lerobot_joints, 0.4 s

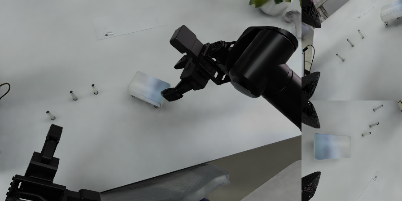R joints -39 -27 35 -105 -23 78 24, 536 -79 152, 39 43 -82, 74 -67 0, 92. L joints -58 83 -100 -145 -60 49 -47, 420 275 209, 73 0 -69, -54 61 -58, 92. Camera 163 79 888, 40 -11 -91, -27 -96 0
{"right_j1.pos": -39.3, "right_j2.pos": -26.9, "right_j3.pos": 35.4, "right_j4.pos": -104.9, "right_j5.pos": -23.4, "right_j6.pos": 77.9, "right_j7.pos": 24.5, "right_grip.pos": 100, "left_j1.pos": -57.6, "left_j2.pos": 83.5, "left_j3.pos": -100.4, "left_j4.pos": -145.4, "left_j5.pos": -60.0, "left_j6.pos": 48.7, "left_j7.pos": -46.8, "left_grip.pos": 100}

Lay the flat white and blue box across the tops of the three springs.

{"done": true}
